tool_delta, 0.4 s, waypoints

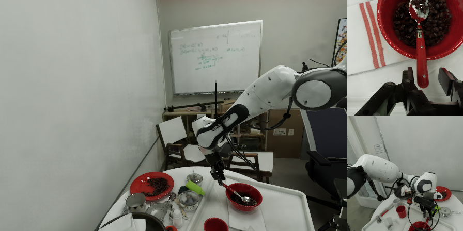R 208 557 746, 29 94 -18, -49 -2 -87, 38. Camera 661, -2 25 97, 100 7 0

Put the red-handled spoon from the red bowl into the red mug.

R499498520502498500501
